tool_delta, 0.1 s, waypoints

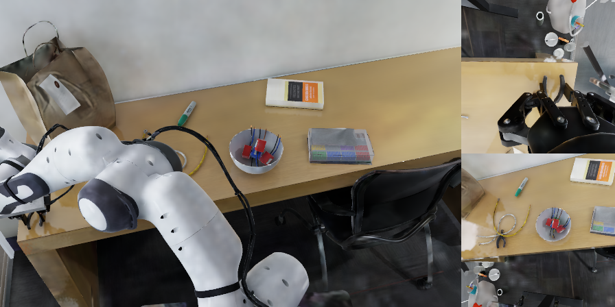R -591 1074 750, -2 100 0, -97 -2 -25, 46. Camera 1101, -1 73 68, 100 1 0

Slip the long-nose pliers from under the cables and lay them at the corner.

R495504512503501500460
